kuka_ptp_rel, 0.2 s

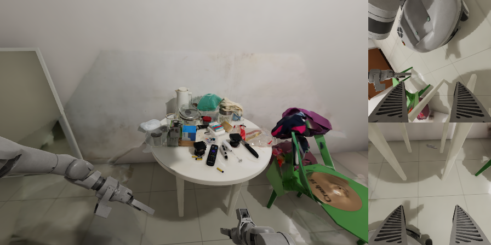R joints -68 -1 -1 -103 0 -55 1, 423 -226 -210, 49 1 -87, 2 -100 0, 119. L joints -31 50 138 -65 82 -19 50, 443 209 -64, -2 -68 -73, 47 64 -61, 119. Base. Camera 42 23 642, 87 0 -50, 0 -100 -1

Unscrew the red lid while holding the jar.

R: GRIP(118.9)
L: PTP_REL {A1 -0.02, A2 0.01, A3 0.00, A4 0.06, A5 0.05, A6 -0.01, A7 0.09}
